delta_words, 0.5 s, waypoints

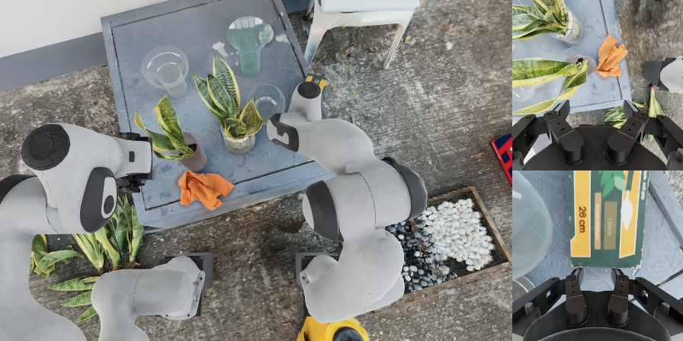R 135 1031 436, -3 100 0, 94 3 -35, 46. L -316 673 196, -2 98 20, 2 20 -98, 85. Camera 1394, -2 97 26, 100 2 0

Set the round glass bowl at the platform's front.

R left 7 up 63 near 15 cw 2 tipleft 4 open 1
